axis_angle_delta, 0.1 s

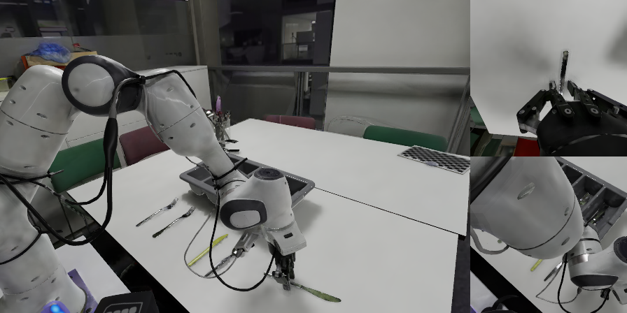R 472 -403 15, 4 -17 -98, 97 25 0, 35. Camera 35 -645 639, 66 63 -42, 67 -74 -6

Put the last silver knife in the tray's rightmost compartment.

position: 0.2 -0.1 -0.1; rotation: -0.42 -0.72 0.56 0.2; gripper: 3.4
